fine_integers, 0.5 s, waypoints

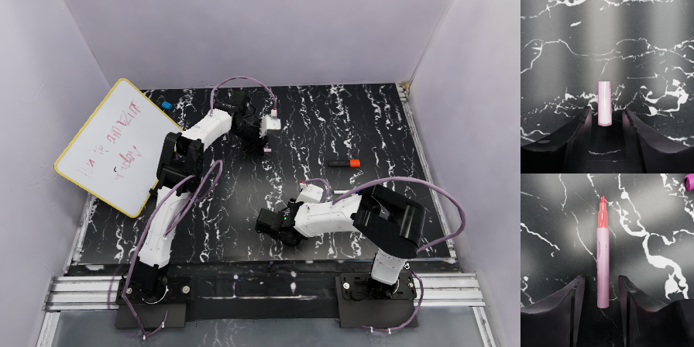R 197 -103 19, 65 -30 -69, -42 -91 0, 34. L 470 5 19, -1 -72 -69, -100 1 0, 30. Camera -192 24 970, 51 -1 -86, -1 -100 0
19722,-10288,1857,26823,-5824,11410,3438,46965,464,1856,17416,-17519,7349,2982

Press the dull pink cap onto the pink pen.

19707,-10275,2773,26885,-5825,11320,0,46969,466,2687,17349,-17625,7349,0
